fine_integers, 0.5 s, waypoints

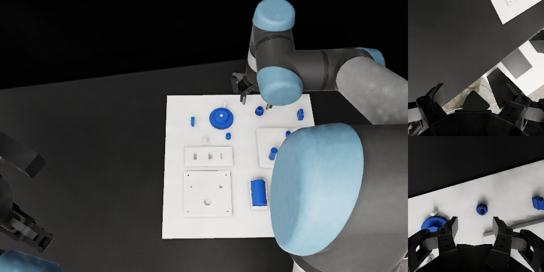R 631 -220 69, 0 0 -100, -44 -90 0, 52. L 331 249 317, 0 -2 -100, -66 -75 2, 85. Camera 116 16 900, 47 -9 -88, -20 -98 0
63087,-22017,6897,-30587,7151,33,5195,33081,24894,31666,29158,-11098,149,8460

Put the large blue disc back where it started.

63292,-13242,5077,-30589,7141,18,5208,33070,24872,31643,29151,-11114,131,8459
